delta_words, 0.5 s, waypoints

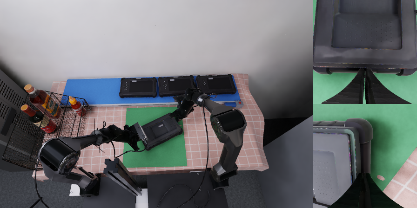R 97 909 445, -26 96 -12, 86 28 43, 0. L -109 915 337, 45 87 21, 46 -2 -89, 0. Camera 965, -2 86 51, 100 2 0

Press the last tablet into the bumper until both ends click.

R right 1 up 1 ccw 1 open 1 L left 2 up 1 away 2 tipaway 1
